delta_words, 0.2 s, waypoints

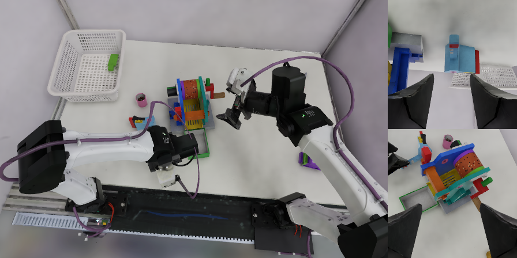R 98 577 388, -82 37 44, 36 -25 90, 85. L -114 739 338, -16 88 44, -93 2 -37, 51. Camera 829, 1 89 46, 100 -1 0

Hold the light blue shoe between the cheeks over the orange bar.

R down 1 tipaway 0 open 1 L left 4 down 17 away 6 tipaway 2 tipleft 1 open 1
